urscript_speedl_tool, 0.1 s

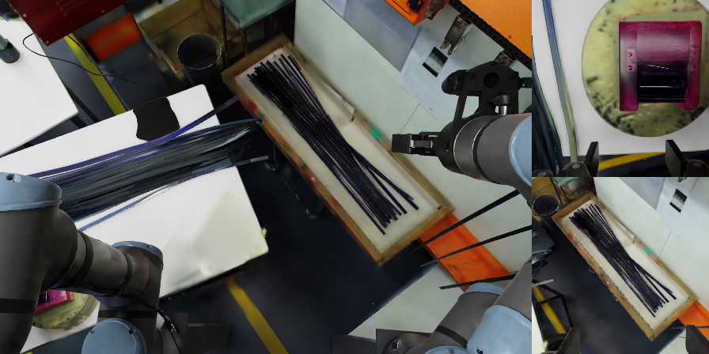R 248 559 274, 1 88 47, 100 2 -5, 88. L -695 919 86, 0 100 0, 37 0 -93, 61. Camera 1072, -4 93 36, 100 4 0

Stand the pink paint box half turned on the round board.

halt
